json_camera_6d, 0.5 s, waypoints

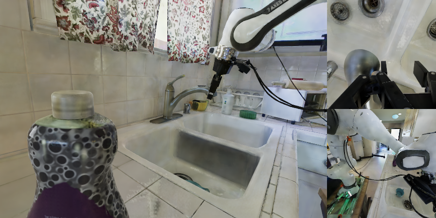R 218 -62 738, -21 85 47, -38 38 -85, 45. Camera 249, 6 -98 -21
{"arm": {"position": [0.218, -0.062, 0.738], "rotation": [0.903, 0.356, -0.243, -0.376, 0.378, -0.846], "gripper": 0.045}}

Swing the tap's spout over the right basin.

{"arm": {"position": [0.234, -0.073, 0.782], "rotation": [0.931, 0.347, -0.115, -0.259, 0.401, -0.879], "gripper": 0.045}}
